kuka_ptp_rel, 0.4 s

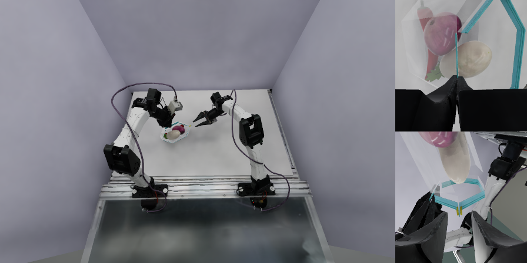R joints 23 132 113 -62 -62 78, 355 31 170, -30 84 -46, -82 -47 -33, 30. L joints -13 94 93 -68 26 42, 325 179 206, 20 -50 -84, -87 -49 8, 1. Camera -152 13 951, 50 1 -87, -1 -100 -2

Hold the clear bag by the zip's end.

R: PTP_REL {A1 1.00, A2 -0.32, A3 -1.92, A4 3.48, A5 -0.03, A6 1.94}
R: GRIP(23.9)
L: GRIP(0.0)
